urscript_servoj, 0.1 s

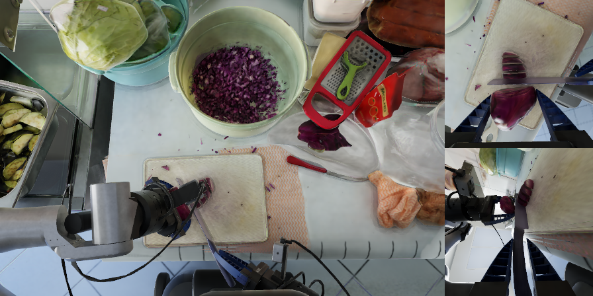R joints 36 -49 42 -134 44 -13 26, 138 5 42, 54 81 -22, 10 -32 -94, 28. L joints -67 76 -66 -143 -108 -66 -113, 261 106 51, 14 -30 -94, -89 -45 1, 84. Camera 199 -1 895, 24 -1 -97, -3 -100 0
servoj([0.6272, -0.8483, 0.7262, -2.3328, 0.7684, -0.2268, 0.4555]) # right
rq_move(185) # right
servoj([-1.1645, 1.3195, -1.1462, -2.4940, -1.8923, -1.1588, -1.9660]) # left
rq_move(46) # left

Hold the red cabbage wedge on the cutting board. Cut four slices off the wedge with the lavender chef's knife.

rq_move(254) # right
servoj([-1.1771, 1.3240, -1.1324, -2.5010, -1.8744, -1.1590, -1.9664]) # left
rq_move(106) # left
